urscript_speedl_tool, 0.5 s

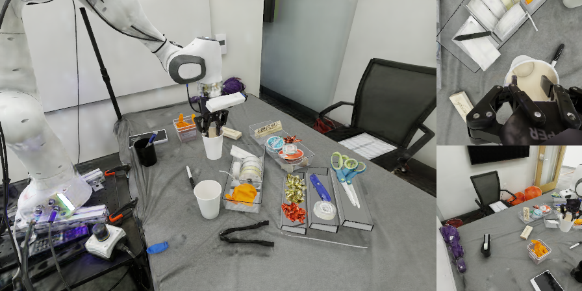R -47 460 741, -1 100 -3, -83 -3 -55, 49. Camera 623, -3 57 82, 100 6 0

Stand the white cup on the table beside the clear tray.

speedl(in_tool([-0.001, -0.002, 0.073, 0.00, -0.01, 0.00]), a=5)
rq_move(115)
